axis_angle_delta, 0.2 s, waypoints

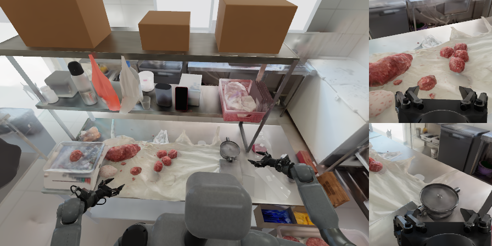R 517 -402 204, 65 51 -56, 66 -74 10, 88. L 302 439 192, 76 -33 -56, -40 -92 -1, 83. Camera -116 35 1145, 70 2 -72, 5 -100 1

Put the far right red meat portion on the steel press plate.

right position: 5.4 5.9 -1.3; rotation: -0.32 0.24 0.91 8.8; gripper: 8.9
left position: 0.0 0.0 0.0; rotation: 0.03 0.82 0.57 0.1; gripper: 8.4
